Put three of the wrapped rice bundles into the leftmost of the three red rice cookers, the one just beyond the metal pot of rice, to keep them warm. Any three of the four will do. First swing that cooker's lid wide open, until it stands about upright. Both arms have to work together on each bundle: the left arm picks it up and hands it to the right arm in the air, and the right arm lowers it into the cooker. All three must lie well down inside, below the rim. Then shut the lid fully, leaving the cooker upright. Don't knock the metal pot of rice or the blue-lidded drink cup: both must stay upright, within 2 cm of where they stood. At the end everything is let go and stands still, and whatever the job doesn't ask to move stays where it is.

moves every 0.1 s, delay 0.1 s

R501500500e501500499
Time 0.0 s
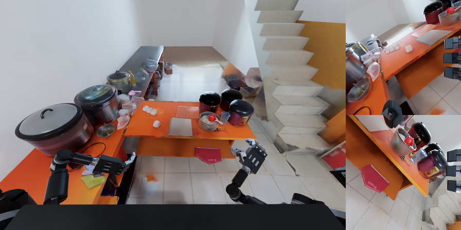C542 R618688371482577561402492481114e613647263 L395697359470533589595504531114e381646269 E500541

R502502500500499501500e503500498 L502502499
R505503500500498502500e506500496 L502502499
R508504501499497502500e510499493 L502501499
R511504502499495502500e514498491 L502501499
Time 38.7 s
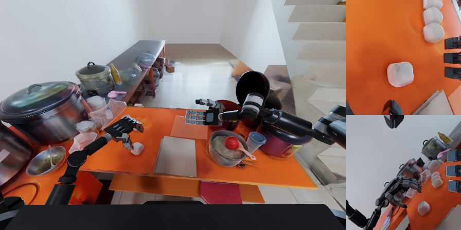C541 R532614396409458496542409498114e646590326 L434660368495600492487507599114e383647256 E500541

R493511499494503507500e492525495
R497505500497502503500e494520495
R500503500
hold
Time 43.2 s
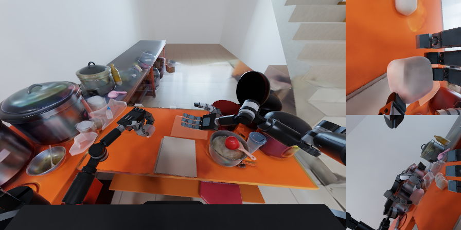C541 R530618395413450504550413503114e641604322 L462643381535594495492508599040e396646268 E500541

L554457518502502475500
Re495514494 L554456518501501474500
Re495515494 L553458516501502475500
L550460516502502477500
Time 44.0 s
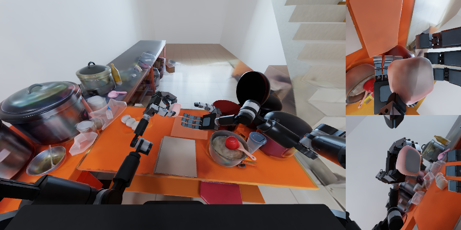C541 R530618395413450504550414503114e640607320 L503613395584555496501505600040e443628280 E500541

Re496511495 L508492503500500496500e498500505
L501498501
hold
hold
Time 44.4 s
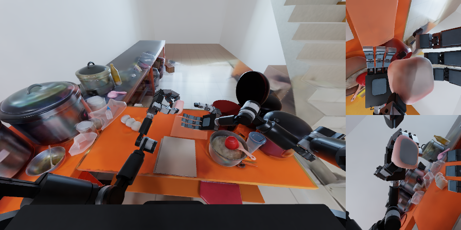C541 R530618395413450504550413503114e639609320 L506609397587550496502505600040e445626282 E500541

hold
hold
R495498500
R489496501
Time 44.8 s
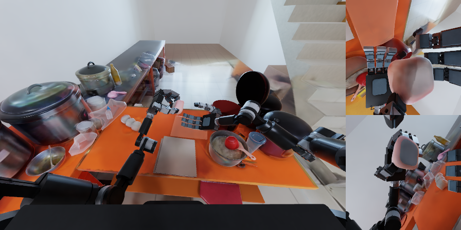C541 R529618395413450504550413503114e638610320 L506609397587550496502505600040e445626282 E500541

R482492501501499501500
R477488501
R474486501e468508507
R472485501e464507507
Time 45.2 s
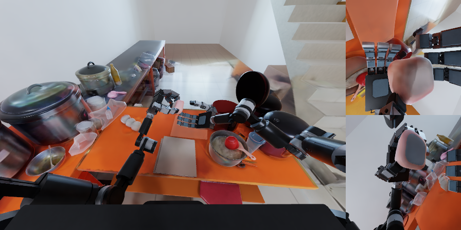C541 R521614396414450503550414503114e631611322 L506609397587550496502505600040e445626282 E500541

R477488501
R482490501
R488494500
R493496500
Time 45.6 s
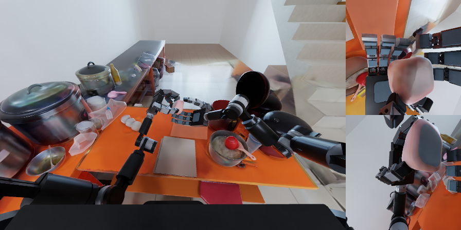C541 R512609396414449502551414503114e620612324 L506610397587550496502505600040e445626282 E500541

R496501502500500500478e489507497
R497505504500500500478e489509496
R497506504499500500481
R497506505500500500477
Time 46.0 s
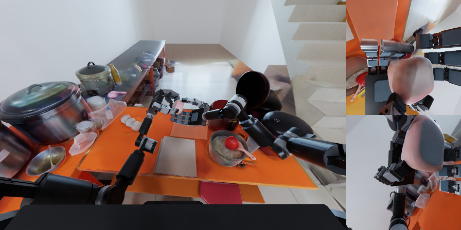C541 R511610397414450503550414503082e617614324 L506609396587549496502506600040e445626282 E500541

R498503503500500500472
R499501501500500500469
hold
hold
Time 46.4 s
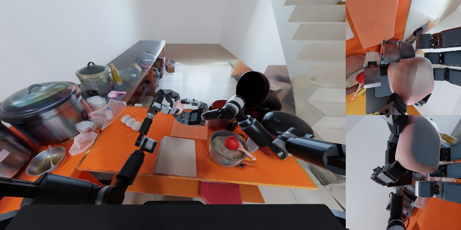C541 R510611398414450503550414503040e616614324 L507609396587549495503506600040e445626282 E500541

hold
hold
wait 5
L499502499500500501540
L499503497500500501540
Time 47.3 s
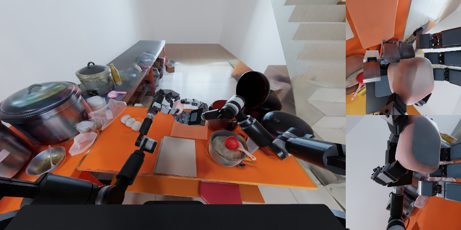C541 R510611399414450503550414503041e616614324 L506609396587549495502506600053e445626282 E500541

L498503495500500500540
L498504494500500500537e491509496
L492500497500500500516e486511498
L487494499
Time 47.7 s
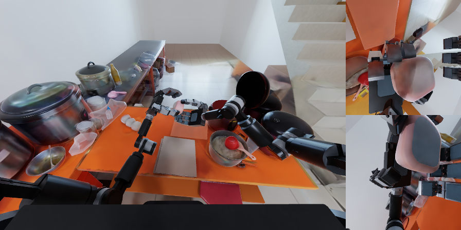C541 R510611398413450503550413503041e616614324 L505610394587550496502505600113e442628281 E500541

R506503500 L477493502500500502500
R513506500e509505495 L468493504500501504500
R524507503502497495500e520499498 L457505509501501509500
R533506506503494491500 L449515513502502514500
